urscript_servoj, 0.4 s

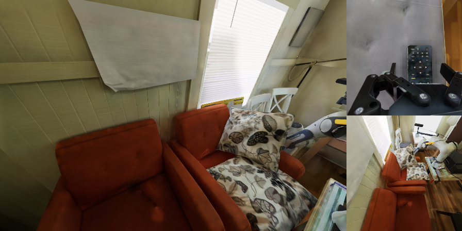R joints -59 87 -5 -58 -34 167 -114, 373 -686 -233, 2 -45 -89, -100 2 -3, 87. Camera 256 663 548, 73 -45 -52, -50 -86 3
servoj([-1.0222, 1.5216, -0.0817, -1.0176, -0.5985, 2.9191, -1.9852])
rq_move(2)

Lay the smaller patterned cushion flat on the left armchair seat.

servoj([-0.9800, 1.3805, -0.1285, -1.2157, -0.6115, 2.9363, -1.9282])
rq_move(1)
